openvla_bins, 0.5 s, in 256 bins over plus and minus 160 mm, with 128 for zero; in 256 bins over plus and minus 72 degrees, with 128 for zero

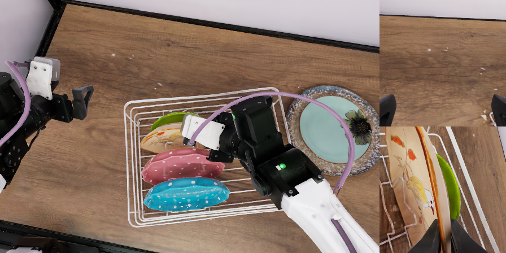R 26 2 613, -57 -24 79, 25 -96 -12, 8. L -273 -93 630, 29 -57 77, 96 22 -19, 88. Camera 758, 0 -31 -95

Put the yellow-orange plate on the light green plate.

130 115 101 129 131 128 0 128 128 128 128 128 128 255
